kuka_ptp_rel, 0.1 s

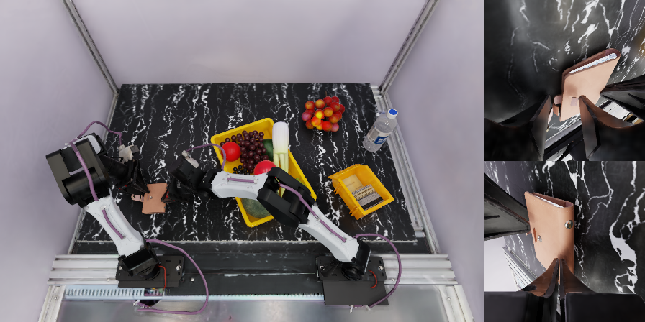R joints 65 142 107 -7 -6 72, 229 289 28, 23 71 -66, 1 -68 -73, 0. L joints 29 117 72 -63 30 29, 257 373 22, 1 -56 -83, 9 -82 56, 33. Camera -172 14 963, 50 1 -86, 0 -100 -1

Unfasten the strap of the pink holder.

R: PTP_REL {A1 0.03, A2 -0.05, A3 -0.14, A4 0.18, A5 0.10, A6 0.03}
L: PTP_REL {A1 0.01, A2 -0.15, A3 -0.06, A4 0.26, A5 0.05, A6 -0.01}
L: GRIP(32.2)
